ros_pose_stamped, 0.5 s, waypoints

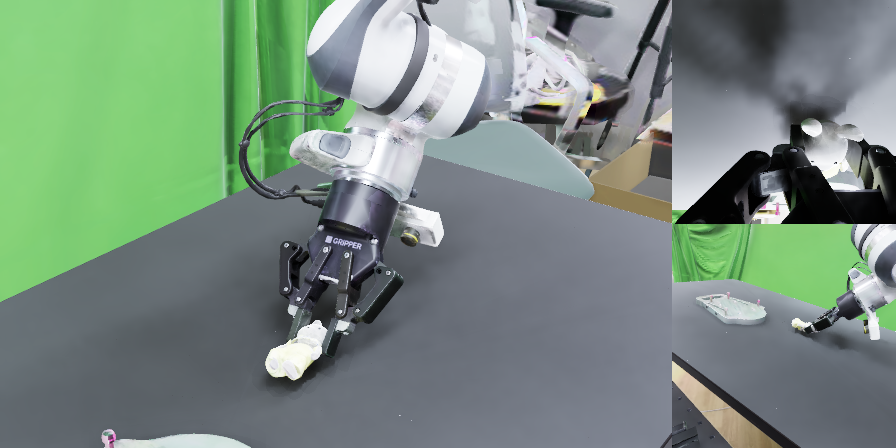R 546 -61 27, -14 65 -75, -98 -20 1, 32. Camera -41 546 566, 61 -66 -44, -74 -68 0
pose: {position: {x: 0.5457, y: -0.0605, z: 0.0266}, orientation: {x: -0.725, y: 0.590, z: 0.277, w: 0.221}}
gripper: {position: 0.0323}

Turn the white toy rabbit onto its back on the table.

pose: {position: {x: 0.5459, y: -0.0596, z: 0.0213}, orientation: {x: -0.724, y: 0.591, z: 0.278, w: 0.223}}
gripper: {position: 0.0003}
